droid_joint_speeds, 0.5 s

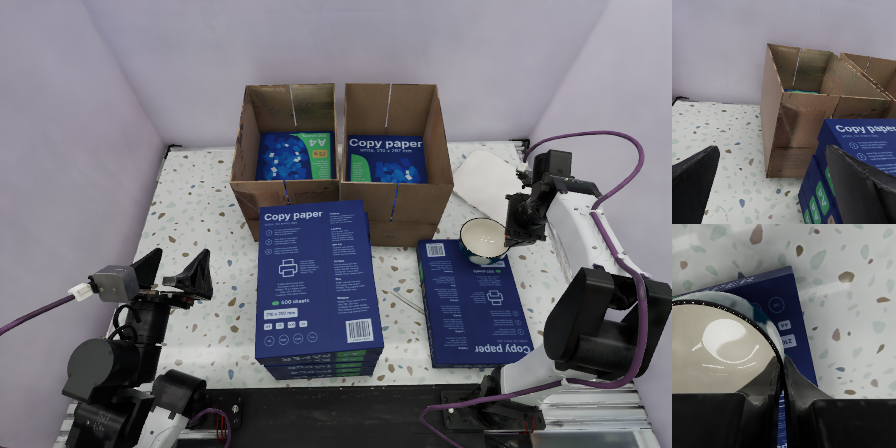R joints -14 94 75 -50 0 -1, 336 -384 119, 34 -8 -94, -22 -98 0, 4. L joints -17 5 27 -10 -13 -8, 206 274 309, 98 -7 20, -10 -98 17, 87. Camera -80 -1 851, 54 1 -84, 0 -100 -2

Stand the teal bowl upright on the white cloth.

[-0.14, 0.61, 0.80, -0.28, 0.00, 0.01, 1.00, 0.00, 0.00, 0.00, 0.00, 0.00, 0.00, 0.00]
